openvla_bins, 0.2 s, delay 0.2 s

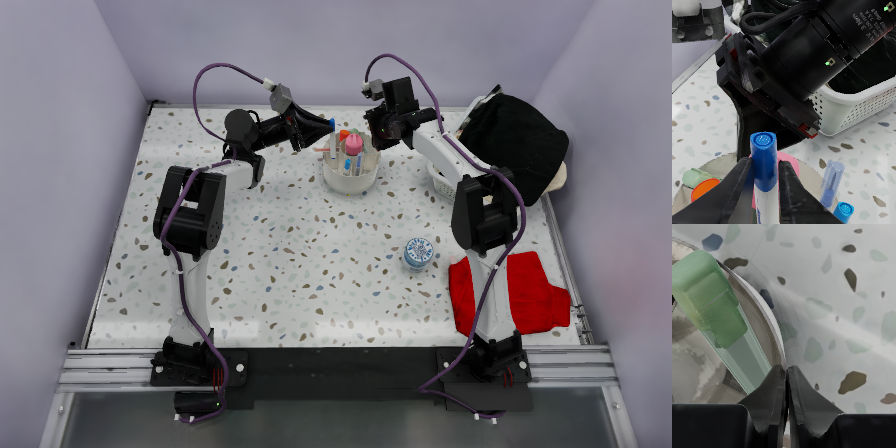R 102 -215 1082, -34 -18 92, 88 -41 24, 3. L -21 -225 947, 94 -33 0, 28 80 -54, 12. Camera 945, 3 -47 -88

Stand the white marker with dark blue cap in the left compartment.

128 128 128 128 128 128 0 131 134 125 133 120 122 0
